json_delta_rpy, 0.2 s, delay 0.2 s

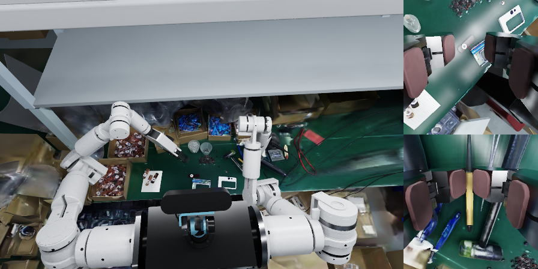R 430 -295 9, 1 1 -100, -66 75 1, 15. L 429 75 177, -5 -43 -90, -65 -67 35, 53. Camera -101 -11 1277, 52 -2 -86, -6 -100 -2

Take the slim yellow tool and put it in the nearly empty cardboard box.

{"right": {"position": {"x": 0.2, "y": -0.9, "z": 10.4}, "grip": 0.14}, "left": {"grip": 0.51}}
